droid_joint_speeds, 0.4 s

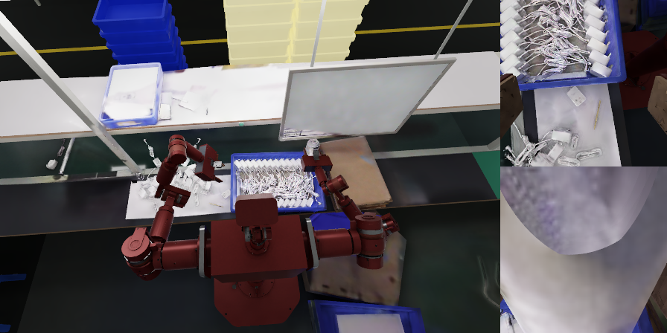R joints 122 -56 -119 -108 5 57 44, 546 -341 202, 95 2 -31, -1 -100 -7, 64. L joints 20 94 -60 -92 -74 120 19, 383 138 329, -7 -49 -87, -99 13 1, 74. Camera -169 23 1401, 47 -2 -88, -7 -100 -1

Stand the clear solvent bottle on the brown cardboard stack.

[-0.10, 0.06, 0.01, 0.05, -0.19, -0.10, 0.19, 0.68, 0.00, 0.00, 0.00, 0.00, 0.00, 0.00, 0.00, 0.00]
